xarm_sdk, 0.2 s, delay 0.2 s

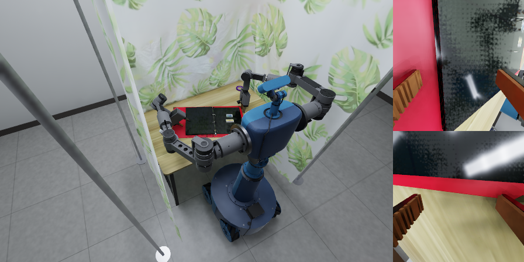R 420 -193 32, -27 13 -95, 87 -38 -31, 68. L 480 288 46, -13 -65 -75, -31 -69 66, 68. Camera -444 649 1166, 57 -28 -78, -44 -90 0
right.set_servo_cartesian([419.9, -193.4, 32.0, -162.2, -0.7, 66.0])
right.set_gripper_position(850)
left.set_servo_cartesian([479.9, 288.3, 46.3, 138.7, -6.3, -18.5])
left.set_gripper_position(849)

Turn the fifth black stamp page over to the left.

right.set_servo_cartesian([420.6, -192.1, 30.5, -162.4, -0.8, 66.0])
left.set_servo_cartesian([480.2, 290.2, 43.0, 139.2, -6.4, -18.5])
left.set_gripper_position(850)
